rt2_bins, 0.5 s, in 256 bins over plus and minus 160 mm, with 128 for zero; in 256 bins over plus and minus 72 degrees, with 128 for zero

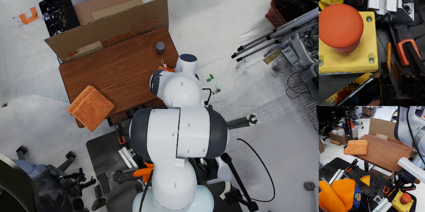R 306 -160 7, -47 22 -86, 22 97 12, 13. Camera 186 -17 1154, 16 -6 -99, -33 -94 0

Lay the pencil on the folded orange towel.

0 128 128 128 128 128 128 218
